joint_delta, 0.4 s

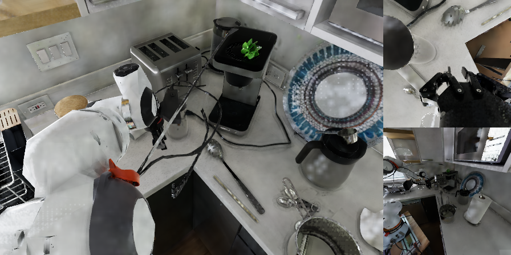R joints 63 19 -40 -109 0 126 -93, 578 238 88, 11 -17 -98, -89 -46 -2, 40. Camera 92 -54 802, 62 23 -75, 35 -94 0

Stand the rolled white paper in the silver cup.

R431600575639526490333501
